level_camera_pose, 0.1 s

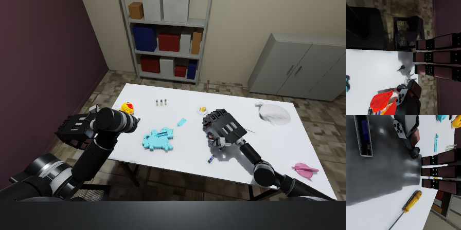R 208 718 463, -93 34 13, 17 10 98, 59, tips -25 92 160, -24 151 177, -28 175 154, -26 193 126. L -392 631 404, -25 51 82, 70 -49 52, 33, tips -19 -100 155, -33 -129 148, -40 -147 122, -38 -169 98. Base. Camera 738, 0 77 64, 100 0 0
R552679366407534513517510598059t500500500i500500500m500500500r500500500 L402658351475551582570451552033t500500500i500500500m500500500r500500500 B500500500

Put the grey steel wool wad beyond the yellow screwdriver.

R552679365407534513517510598059 L402658351475551582570452552033r500499500
